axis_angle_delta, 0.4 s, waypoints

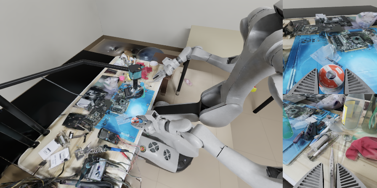R 455 -230 35, 63 38 -67, 51 -86 0, 27. L 460 215 40, 83 -16 -54, -19 -98 0, 55. Camera 288 576 748, 23 -63 -74, -94 -34 0

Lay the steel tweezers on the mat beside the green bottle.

right position: 0.5 -0.1 -1.0; rotation: -0.90 -0.37 -0.21 0.6; gripper: 2.8
left position: -0.2 0.5 -0.6; rotation: -0.14 0.17 0.97 0.2; gripper: 5.0
